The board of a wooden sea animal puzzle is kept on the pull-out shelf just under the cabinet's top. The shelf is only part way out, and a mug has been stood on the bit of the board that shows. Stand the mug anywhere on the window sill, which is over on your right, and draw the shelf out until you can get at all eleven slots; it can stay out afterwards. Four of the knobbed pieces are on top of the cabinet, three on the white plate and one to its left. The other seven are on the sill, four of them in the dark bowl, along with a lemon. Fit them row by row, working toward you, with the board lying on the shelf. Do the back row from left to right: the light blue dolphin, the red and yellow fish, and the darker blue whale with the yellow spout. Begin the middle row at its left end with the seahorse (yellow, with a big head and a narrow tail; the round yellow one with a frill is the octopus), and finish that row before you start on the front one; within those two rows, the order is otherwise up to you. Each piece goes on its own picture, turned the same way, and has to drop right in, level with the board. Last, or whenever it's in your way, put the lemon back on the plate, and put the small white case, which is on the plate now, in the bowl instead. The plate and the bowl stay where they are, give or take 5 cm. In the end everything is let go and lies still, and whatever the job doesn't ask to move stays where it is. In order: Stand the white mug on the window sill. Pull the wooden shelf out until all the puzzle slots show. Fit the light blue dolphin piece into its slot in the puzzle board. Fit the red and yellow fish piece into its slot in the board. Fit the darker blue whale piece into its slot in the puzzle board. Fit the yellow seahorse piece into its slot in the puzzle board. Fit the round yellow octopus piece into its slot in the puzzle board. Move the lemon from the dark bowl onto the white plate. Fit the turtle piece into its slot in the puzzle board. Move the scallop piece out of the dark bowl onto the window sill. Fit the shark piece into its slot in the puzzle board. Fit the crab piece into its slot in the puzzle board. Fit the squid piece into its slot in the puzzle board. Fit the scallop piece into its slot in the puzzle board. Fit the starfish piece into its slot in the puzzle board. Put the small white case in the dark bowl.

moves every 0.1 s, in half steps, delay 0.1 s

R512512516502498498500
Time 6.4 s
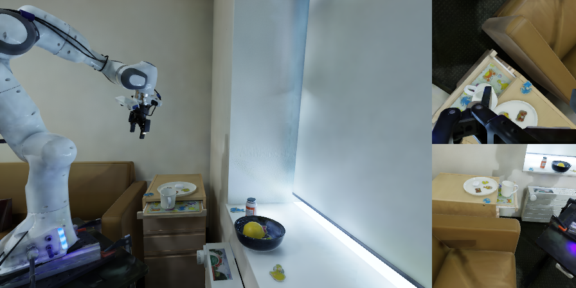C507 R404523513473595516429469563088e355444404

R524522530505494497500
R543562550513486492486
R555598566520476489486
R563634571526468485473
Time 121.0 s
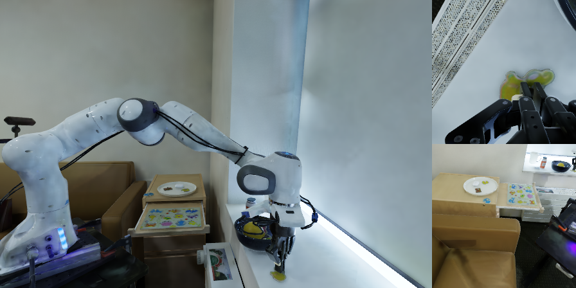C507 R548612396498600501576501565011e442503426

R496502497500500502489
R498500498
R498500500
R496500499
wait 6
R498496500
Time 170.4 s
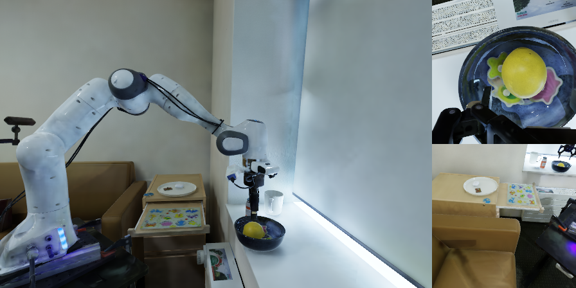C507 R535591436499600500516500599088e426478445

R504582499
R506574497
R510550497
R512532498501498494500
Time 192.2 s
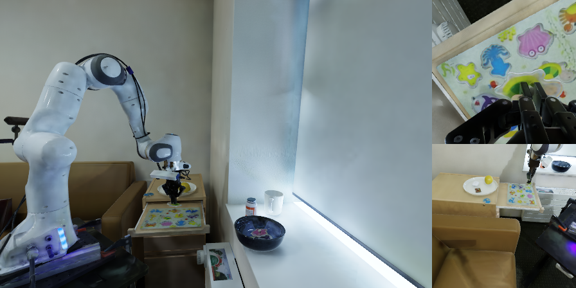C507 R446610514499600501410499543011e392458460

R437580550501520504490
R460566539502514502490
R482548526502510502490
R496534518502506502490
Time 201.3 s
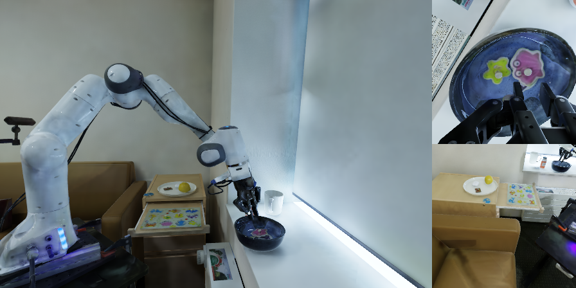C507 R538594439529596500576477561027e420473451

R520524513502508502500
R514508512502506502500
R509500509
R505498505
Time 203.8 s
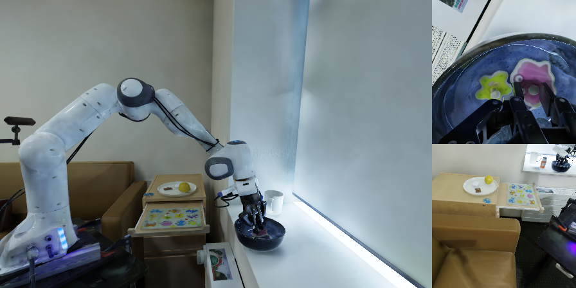C507 R542606440525597499579480559027e427483453

R509504505
R509502505501502494500
R509502505501502494500
R510502503
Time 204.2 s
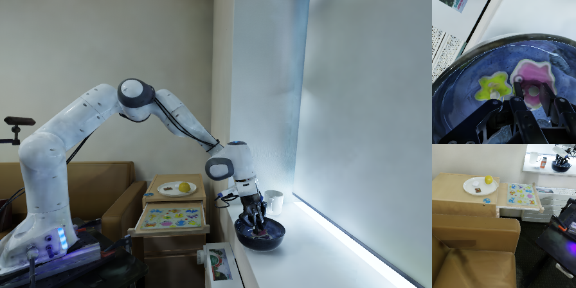C507 R542607440525597499579480558027e427484453

R506502503501500494473
R504502503501500496473
R502500502500498498476
R498500500500498500485
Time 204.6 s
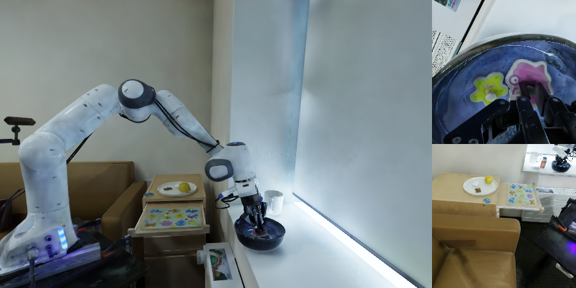C507 R543607441528596499579478557013e427484453

R498498500500498500489
R498498500500498500489
R498498500500498500489
hold
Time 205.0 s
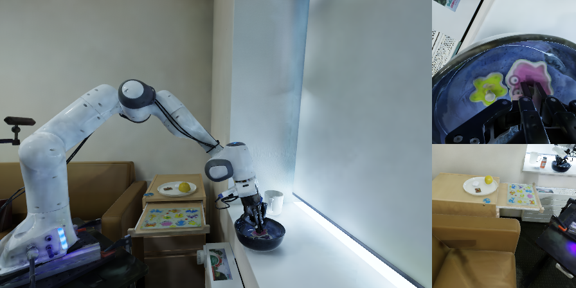C507 R543607441528596499579478558011e427484453

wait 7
R496494499
R496488499
R497468492
R498446486500500502490
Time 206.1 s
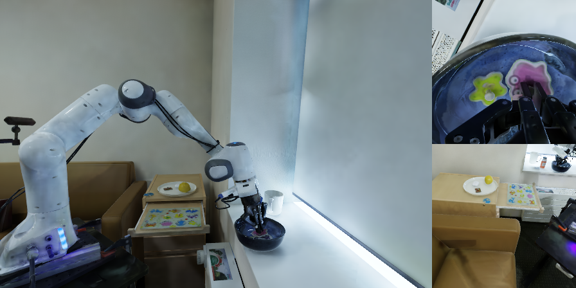C507 R544607441528596499578478558011e427484453

R505420446501500508490
R508402410500500516490
R515392377501500522490
R524390358502500527490
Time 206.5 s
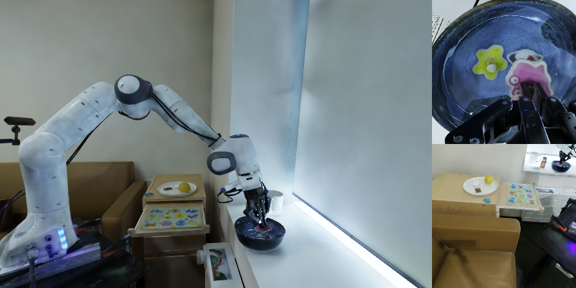C507 R546597433526596499579479557011e427481449

R530412345502500529490
R532434339500500528490
R533502351498500528490
R537562366496500528490
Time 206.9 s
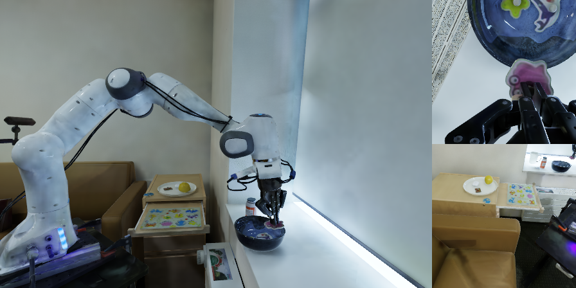C507 R549583410515599503582486556011e430480437

R533618410492500525490
R527648447493500523490
R521636481491498519490
R518610499494498513490
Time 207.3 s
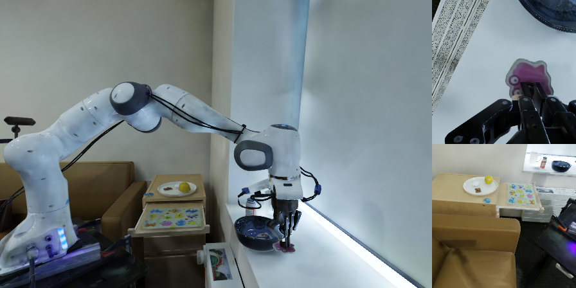C507 R551598394504600503583495556011e439494427

R516572504495500509490
R512546504495502507490
R510528501497504506490
R506524501497506506490
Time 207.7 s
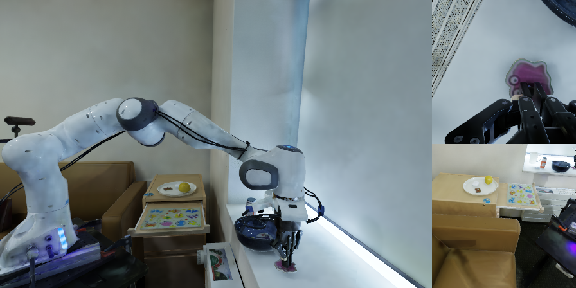C507 R553608394503600502582497558011e442504425

R502522502497506506490
R500524502497506506490
R499522504499504506490
R502520502499504504490
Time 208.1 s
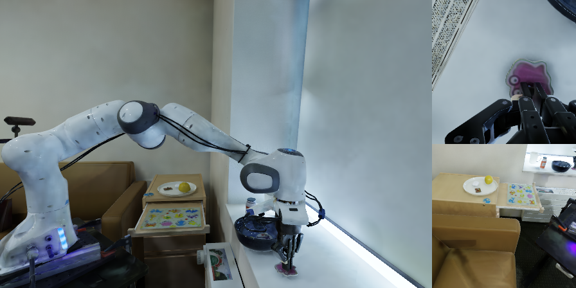C507 R553610394502600501582497557011e442506425

R502518502497504504490
R502516500497504504490
R504514503497504504490
R504512503497504504490
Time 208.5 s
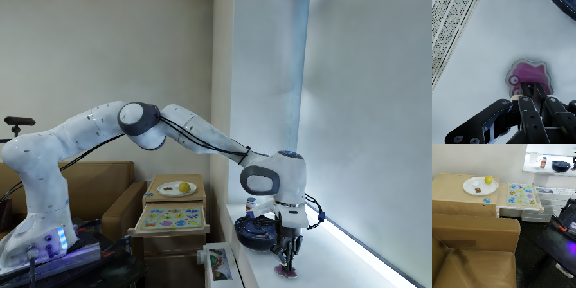C507 R553612394502600502582498557011e443507425

R504512503497504504490
R504510503497504504490
R502510502497504504490
R500508502497504504490
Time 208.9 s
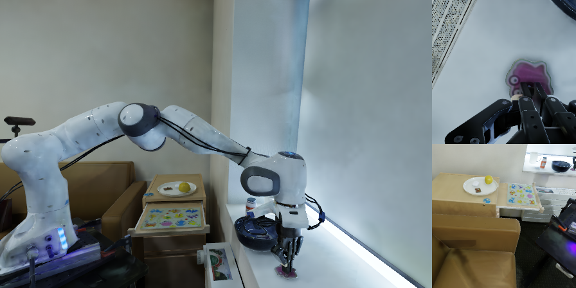C507 R554612395502600501582498557011e443508424

R498506500
hold
R497502495
R497502495
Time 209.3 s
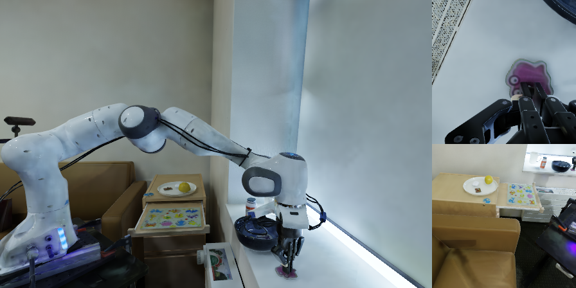C507 R554613395501600501583499556011e443509424

R497502495
R496502497
R496502497
R496502497
